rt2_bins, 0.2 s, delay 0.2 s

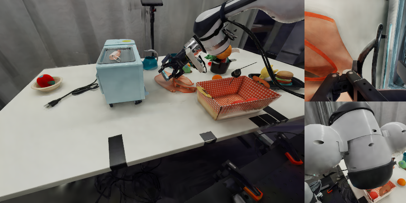R 689 85 73, 18 73 -66, 15 65 75, 67. Camera 141 390 382, 73 -31 -61, -41 -91 -2

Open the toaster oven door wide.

0 128 128 128 128 128 128 63
